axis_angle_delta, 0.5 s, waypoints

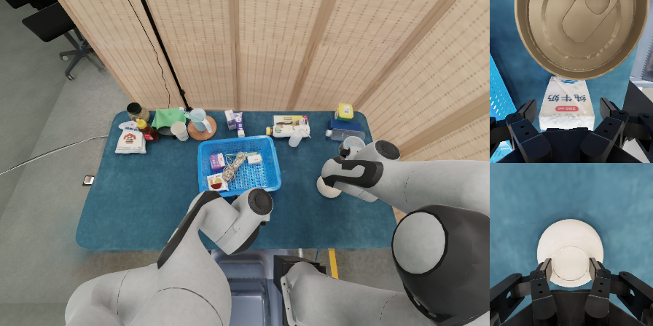R 402 -393 71, 1 -1 -100, -19 -98 0, 48. L 221 47 91, -2 26 -97, -100 -7 0, 80. Camera 134 -1 871, 38 2 -92, 6 -100 1

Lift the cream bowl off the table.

right position: -0.8 0.2 -0.1; rotation: 0.29 0.94 -0.19 1.0; gripper: 0.8
left position: 0.0 0.0 0.0; rotation: 0.96 -0.21 0.18 0.7; gripper: 8.0
